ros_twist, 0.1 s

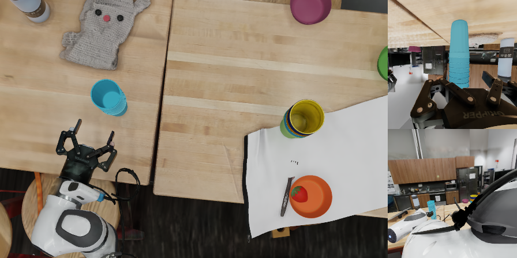R 486 532 156, 91 -33 -25, 34 94 2, 87. Camera 326 280 1611, 10 0 -99, 0 -100 0

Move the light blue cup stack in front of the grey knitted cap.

twist: {linear: {x: 0.000, y: 0.000, z: 0.000}, angular: {x: -0.02, y: 0.02, z: 0.02}}
gripper: {position: 0.087}
